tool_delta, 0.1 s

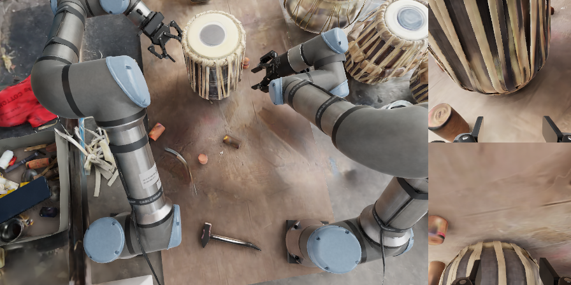R 134 905 479, -66 75 2, -4 -1 -100, 64. L -143 918 596, 66 62 -42, -67 22 -71, 65. Camera 989, -1 97 26, 100 1 0

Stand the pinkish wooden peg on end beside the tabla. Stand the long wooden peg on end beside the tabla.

R465609508491500490499 L532581502478478540501
